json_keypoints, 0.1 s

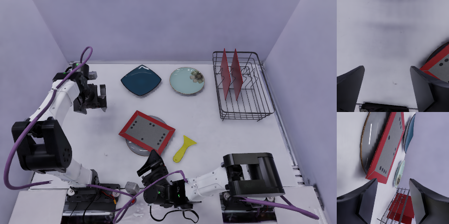R 127 72 86, 78 52 -35, 28 22 94, 50. L 319 339 129, 32 6 -94, 18 -98 -1, 74. Camera -129 14 855, 52 1 -85, 3 -100 1
{"right": {"points": [33.3, 9.9, 128.3, 117.0, 64.7, 53.2, 136.4, 79.9, 118.8]}, "left": {"points": [280.4, 331.6, 242.3, 327.6, 293.1, 128.6, 310.3, 385.8, 129.1]}}

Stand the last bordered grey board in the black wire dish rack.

{"right": {"points": [31.1, 16.6, 106.0, 119.4, 76.4, 40.8, 134.5, 86.8, 108.5]}, "left": {"points": [280.4, 331.6, 242.3, 327.7, 292.6, 128.6, 310.2, 386.3, 129.1]}}
